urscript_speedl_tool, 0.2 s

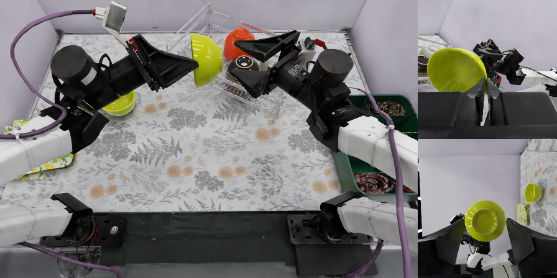R 66 408 438, -68 -2 73, -3 100 0, 73. L -37 367 384, 85 -20 48, 27 -62 -74, 4. Camera 706, 0 87 50, 100 0 0

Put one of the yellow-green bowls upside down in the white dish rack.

speedl(in_tool([-0.009, 0.001, 0.007, -0.02, -0.03, 0.00]), a=5) # right
rq_move(37) # right
speedl(in_tool([0.007, 0.006, 0.004, 0.00, 0.04, 0.02]), a=5) # left
rq_move(255) # left
